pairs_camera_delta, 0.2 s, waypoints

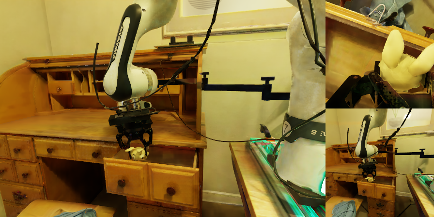R -94 181 626, 17 98 9, -98 17 -5, 52. Camera 266, -3 -98 -20

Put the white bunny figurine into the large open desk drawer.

position x=+16 y=+15 z=+11 rotation rx=+2.9 ry=+1.8 rz=+0.9 grip=-40
